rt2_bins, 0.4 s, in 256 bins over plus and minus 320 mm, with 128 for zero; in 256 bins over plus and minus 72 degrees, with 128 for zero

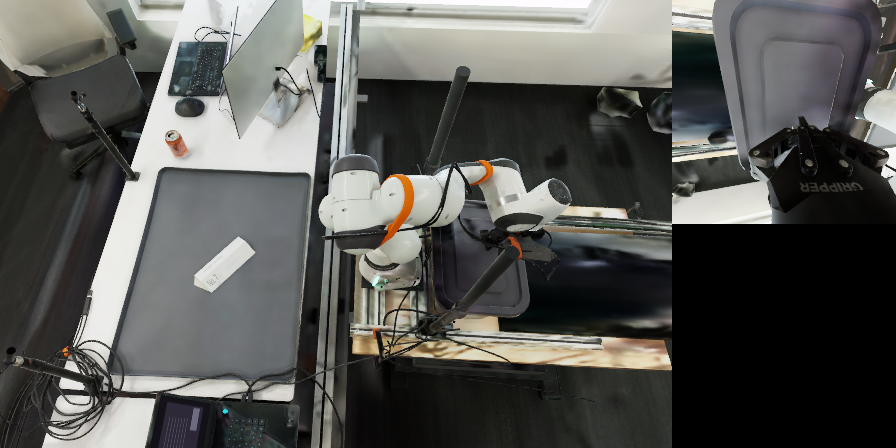R 315 -16 265, -17 2 -99, -99 -2 17, 0. Camera -118 -581 1463, -3 46 -89, 100 6 0

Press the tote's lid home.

0 126 128 117 128 128 128 255
